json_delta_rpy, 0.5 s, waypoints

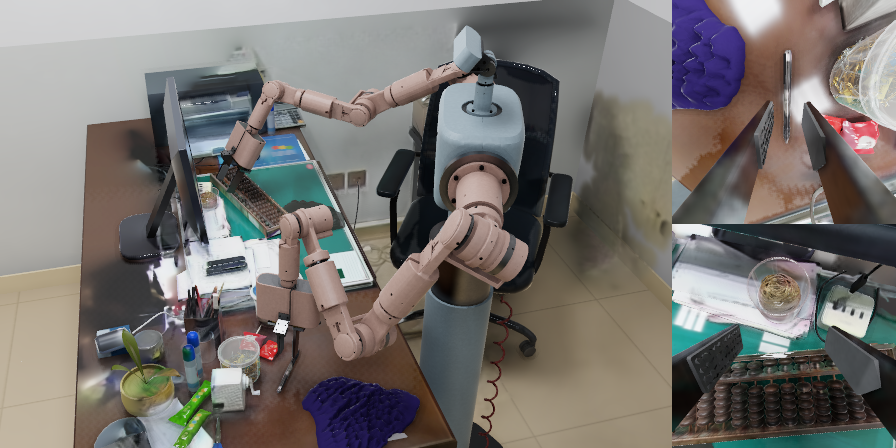R 735 -354 79, 43 31 -85, 59 -81 0, 82. L 402 327 60, 2 12 -99, 99 -16 0, 27. Camera 111 1554 1274, 12 -82 -56, -99 -14 0

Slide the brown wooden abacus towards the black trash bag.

{"right": {"position": {"x": 4.3, "y": 1.9, "z": -9.3}, "rotation": {"roll": 0.0, "pitch": -0.2, "yaw": -0.1}}, "left": {"position": {"x": -1.1, "y": 0.6, "z": -2.1}, "rotation": {"roll": 0.1, "pitch": 0.3, "yaw": 0.3}, "grip": 0.34}}
